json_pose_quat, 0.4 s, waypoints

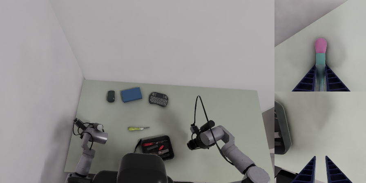R 266 -348 86, -4 17 -98, 25 -95 -18, 22. L 353 351 13, 32 46 -83, 82 -57 0, 19. Camera 77 -4 1336, 40 2 -91, 6 -100 1
{"right": {"position": [0.266, -0.348, 0.086], "rotation": [0.088, -0.988, -0.130, 0.010], "gripper": 0.022}, "left": {"position": [0.353, 0.351, 0.013], "rotation": [0.137, -0.847, -0.445, -0.258], "gripper": 0.019}}

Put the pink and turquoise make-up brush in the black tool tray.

{"left": {"position": [0.352, 0.351, 0.038], "rotation": [0.137, -0.847, -0.444, -0.258], "gripper": 0.000}}
